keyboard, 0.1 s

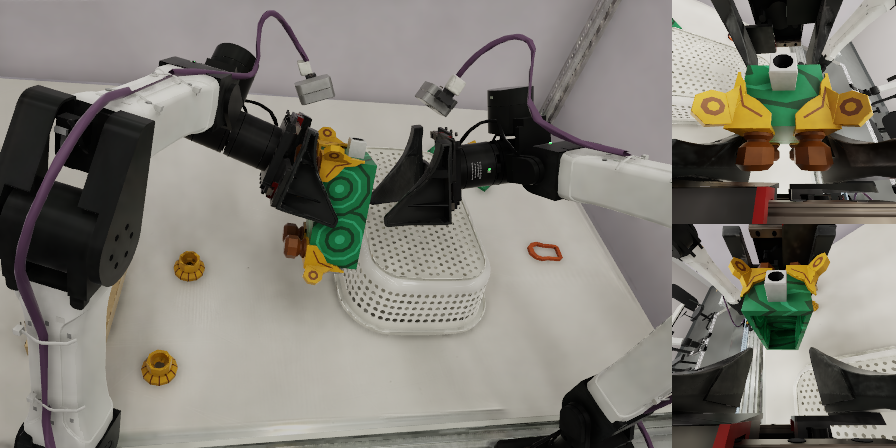R 164 522 555, -97 20 -16, -5 49 87, 90. L 90 528 546, 96 25 -10, 3 -48 -88, 77. Camera 731, 14 71 69, 98 -19 0

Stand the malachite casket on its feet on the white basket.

R> a6 s1 i1 L> x41
